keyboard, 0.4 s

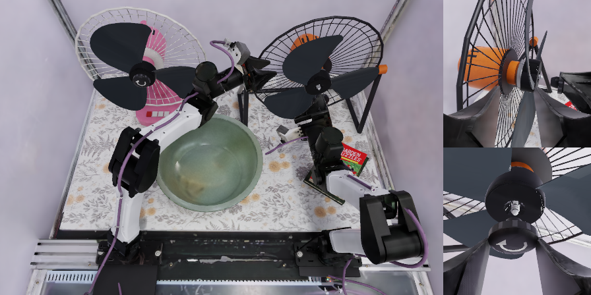R 301 715 575, -7 3 100, -41 -91 0, 52. L 132 607 622, 90 -26 36, 38 3 -93, 39. Camera 966, -1 86 51, 100 1 0

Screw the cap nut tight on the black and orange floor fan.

R> d2 r2 w7 x41 L> d10 r4 k2 l1 x1
